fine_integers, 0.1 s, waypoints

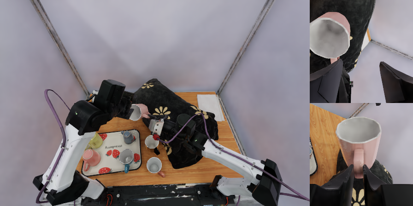R 291 43 323, 46 89 -5, 63 -29 72, 13. L 309 118 417, 76 -13 -64, 60 -25 76, 61. Camera -66 33 891, 62 -3 -79, -4 -100 1
29123,4343,32251,-12549,-17348,-20179,1347,30905,11754,41710,19422,14058,7960,6069

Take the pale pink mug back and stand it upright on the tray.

29156,4535,32400,-12537,-17184,-20305,0,30456,12410,40253,19962,14288,7949,6002
